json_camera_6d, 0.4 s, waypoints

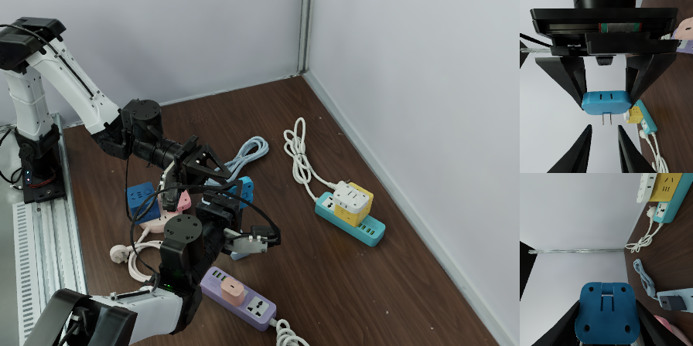R -42 45 914, 42 -63 65, -2 71 71, 65. L -67 14 939, 88 38 -29, -5 68 74, 35. Camera 896, 0 -69 -73
{"right": {"position": [-0.042, 0.045, 0.914], "rotation": [0.905, 0.316, -0.285, -0.024, 0.707, 0.707], "gripper": 0.065}, "left": {"position": [-0.067, 0.014, 0.939], "rotation": [-0.478, 0.630, -0.612, -0.050, 0.676, 0.735], "gripper": 0.035}}

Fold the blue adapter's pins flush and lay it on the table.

{"right": {"position": [-0.042, 0.045, 0.914], "rotation": [0.905, 0.316, -0.285, -0.025, 0.707, 0.707], "gripper": 0.024}, "left": {"position": [-0.057, 0.012, 0.947], "rotation": [-0.444, 0.648, -0.618, -0.037, 0.676, 0.736], "gripper": 0.036}}
